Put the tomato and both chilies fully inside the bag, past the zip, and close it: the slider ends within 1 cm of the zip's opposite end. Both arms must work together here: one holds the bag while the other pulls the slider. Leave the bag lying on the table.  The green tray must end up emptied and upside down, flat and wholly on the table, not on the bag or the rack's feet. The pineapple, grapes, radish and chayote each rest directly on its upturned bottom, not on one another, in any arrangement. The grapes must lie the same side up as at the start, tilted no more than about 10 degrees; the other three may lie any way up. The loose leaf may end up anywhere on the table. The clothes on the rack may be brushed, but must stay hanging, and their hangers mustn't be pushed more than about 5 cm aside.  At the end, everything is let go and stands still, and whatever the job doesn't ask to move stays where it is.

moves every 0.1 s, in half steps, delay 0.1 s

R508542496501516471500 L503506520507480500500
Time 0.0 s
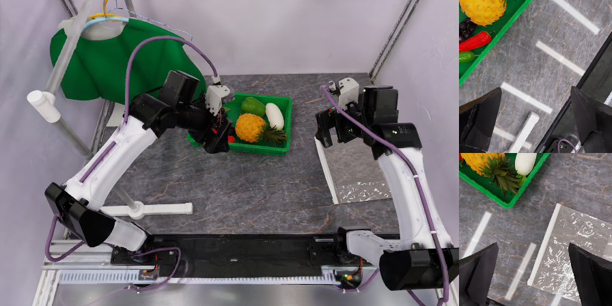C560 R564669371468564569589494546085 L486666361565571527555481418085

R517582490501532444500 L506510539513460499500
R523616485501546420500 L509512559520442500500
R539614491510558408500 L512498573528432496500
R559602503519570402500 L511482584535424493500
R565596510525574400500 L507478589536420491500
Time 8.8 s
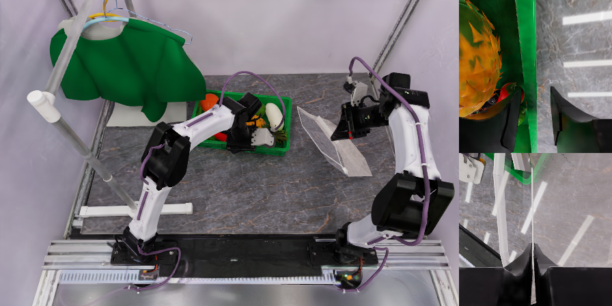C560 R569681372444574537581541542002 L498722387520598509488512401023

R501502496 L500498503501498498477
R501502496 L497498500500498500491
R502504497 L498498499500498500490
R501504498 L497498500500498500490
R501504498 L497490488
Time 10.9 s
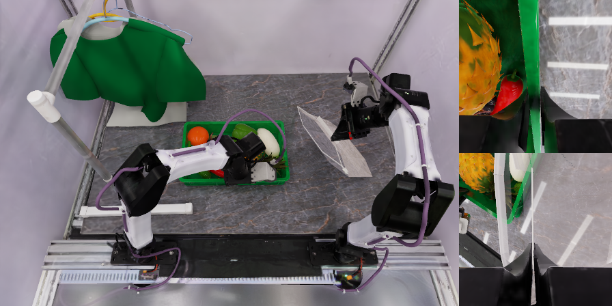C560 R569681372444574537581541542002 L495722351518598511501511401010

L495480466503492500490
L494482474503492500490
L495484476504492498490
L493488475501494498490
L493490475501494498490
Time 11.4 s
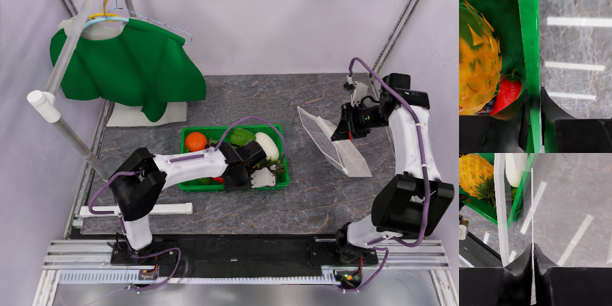C560 R569681372444574537581541542002 L495722347518598512504511401010

L495490476
L494490478
L494490481
L495490484
L493490485
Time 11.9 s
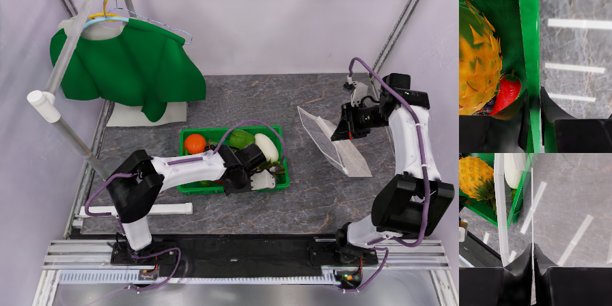C560 R569681372444574537581541542002 L495722346519597513505512401010

L495490484
L495490484
L493490485
L494490491
L497490498
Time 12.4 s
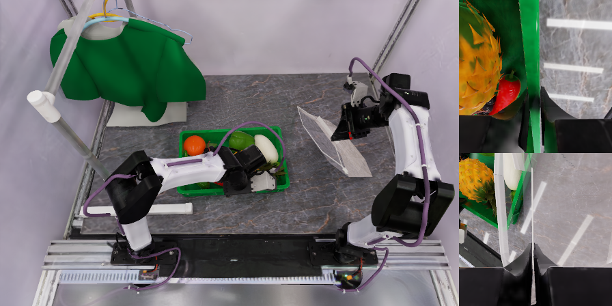C560 R569681372444574537581541542002 L495722344518597513506512401010

L499492502
L499494504
L501494506
L502494504
L502496504
L502496504
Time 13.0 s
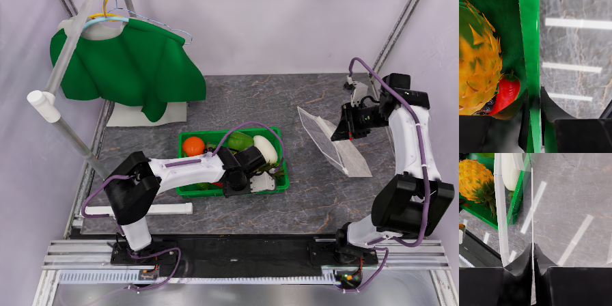C560 R569681372444574537581541542002 L494721344518598512506511401010

L504496505
L504496505
L505496504
L504496505
L504496505
L504496505503500500521
L505496504503500500521
L505496504503500500519
L507500507
L504504508
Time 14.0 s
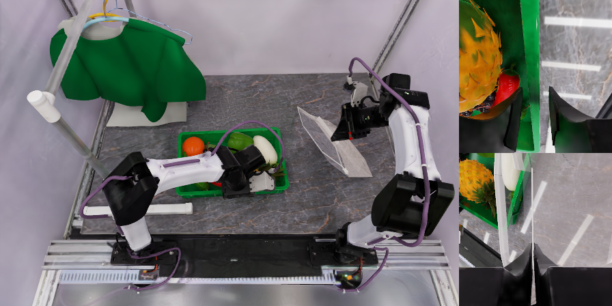C560 R569681372444574537581541542002 L494720343518598512506511401030

L504506505
L504506505
L501468506
L496428509
L472398529500480490540
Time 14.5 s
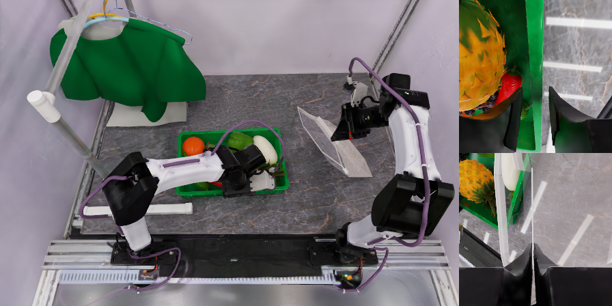C560 R569681372444574537581541542002 L495718344518597513506512401030

L442384547501460481540
L401390564499440474540
L387400571497430470516
L392408575495428466512
L400410573493428463500
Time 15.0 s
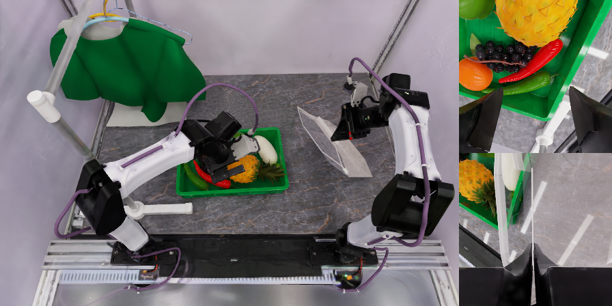C560 R569681372444574537581541542002 L479695359527592528543514411083

L406410572494428461500
L408408572494430456500
L443438541493452468500
L476468512494476478500
L505496489491496489500
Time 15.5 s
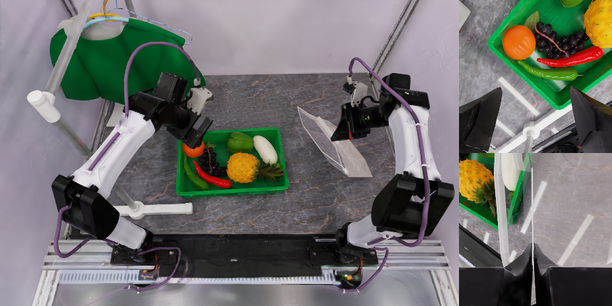C560 R569681372444574537581541542002 L461679374530585543578504437083

L515506483490504493500
L512506487492504494500
L510504490495504494500
L510504493496502495500
L506504495
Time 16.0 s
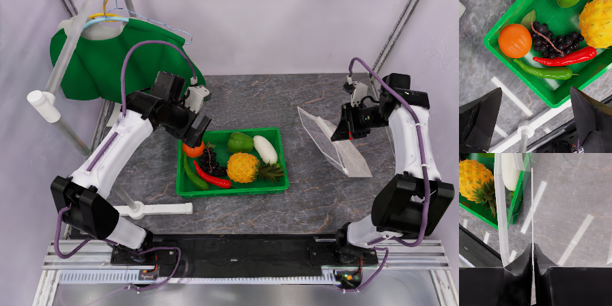C560 R569681372444574537581541542002 L462680372533586540577500437083

L502504497
hold
hold
L498504499
L497504500
L498504499
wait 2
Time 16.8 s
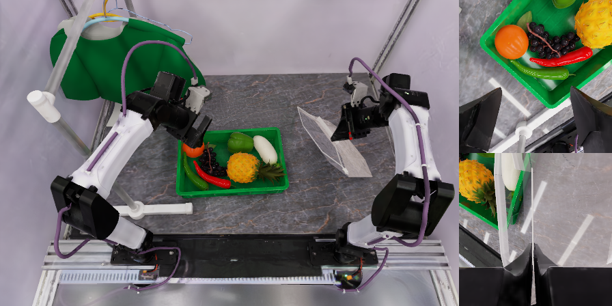C560 R569681372444574537581541542002 L463680372534586539577499436083

hold
hold
hold
L499522492504464501460
L498546479507428500460
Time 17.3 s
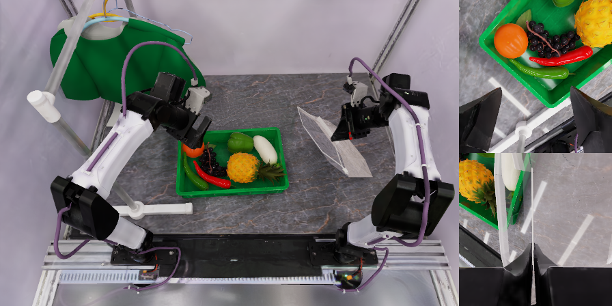C560 R569681372444574537581541542002 L463681372533586540578498438074

L495566469512396501466
L492564477517374500494
L487560493522362501500
L482564497524354500500
L477568494526350502500
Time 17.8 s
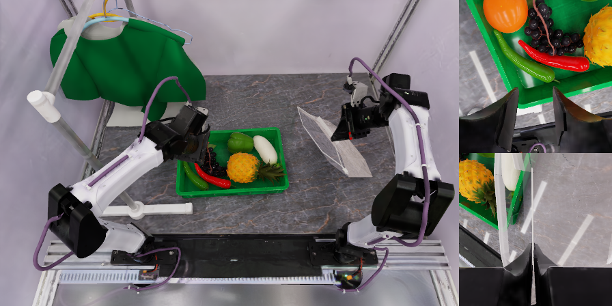C560 R569681372444574537581541542002 L466695360504585552600501492040

L473576486524350505500
L466582475520350510500
L459580468521350512500
L459550478519386514500
L466516493521422512500
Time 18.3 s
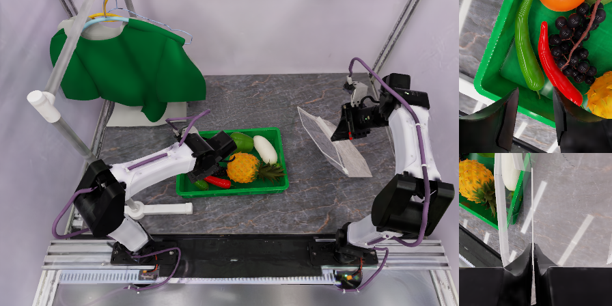C560 R569681372444574537581541542002 L467711354463583542577502564040

L471490506519454511500
L475478511515476511500
L477480511511488513500
L477484511507494515500
L479484509504498515500
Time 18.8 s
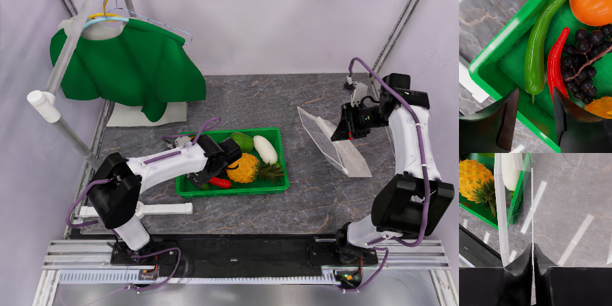C560 R569681372444574537581541542002 L465712354456581539562496578040

L481486509502500514500
L485492504501502513500
L490500500499502509500
L494502498
hold
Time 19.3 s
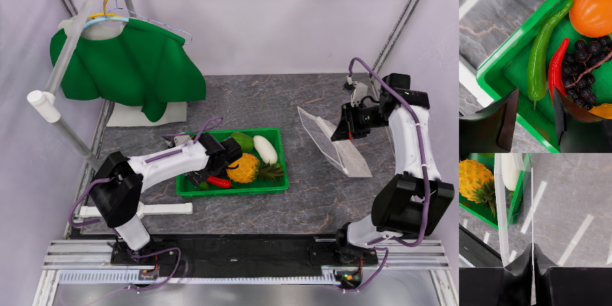C560 R569681372444574537581541542002 L463710355451577540563499578040

hold
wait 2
L491518513501512498500
L477536525501522498500
L476536522501520498500
L483522517501514498500
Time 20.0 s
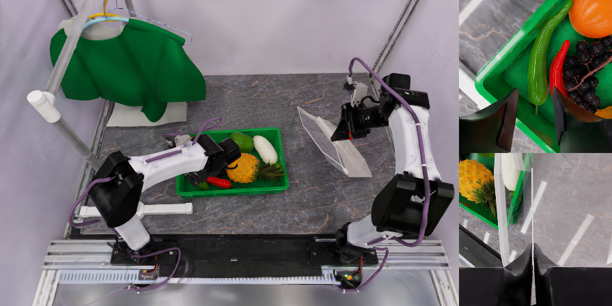C560 R569681372444574537581541542002 L460714356452577541566502575040

L495528524506510495500
L490552525505506496500
L480572525
L478578526
L486572527
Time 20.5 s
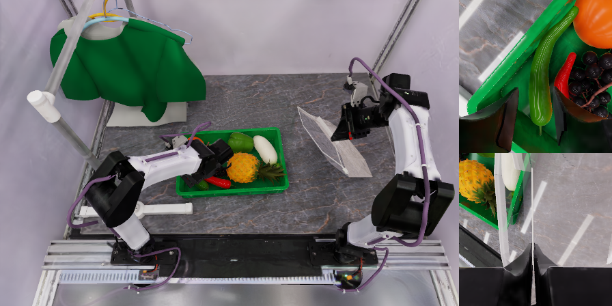C560 R569681372444574537581541542002 L458722359454577543569501573040

L488564523505502496500
L493542517505502496500
L496526512505502496500
L499514509
L496512505
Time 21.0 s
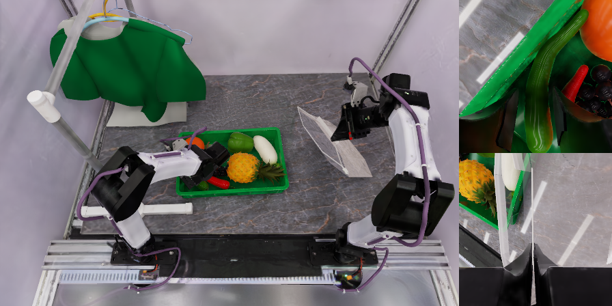C560 R569681372444574537581541542002 L457729361455577544569499572040

L492512501
L491512499
L491510499
L496506499
L497506498
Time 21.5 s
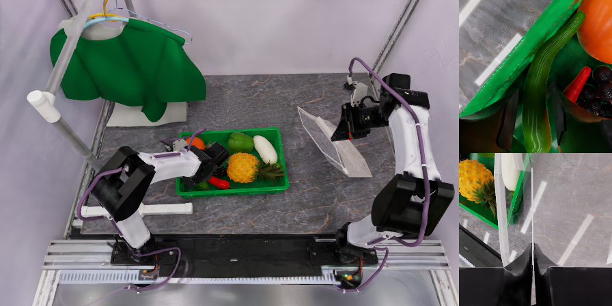C560 R569681372444574537581541542002 L457729362455577546570499571040

L495506496
L496506495
L496506495
L498506496
L498508496
